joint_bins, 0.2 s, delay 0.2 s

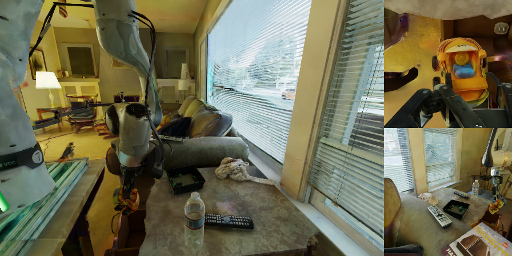R joints 16 26 -2 -156 75 159 125, 262 72 124, -19 30 -94, -13 -95 -28, 48. Camera 362 -472 520, 24 93 -28, 97 -25 2

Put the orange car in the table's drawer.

126 152 127 147 123 124 129 22
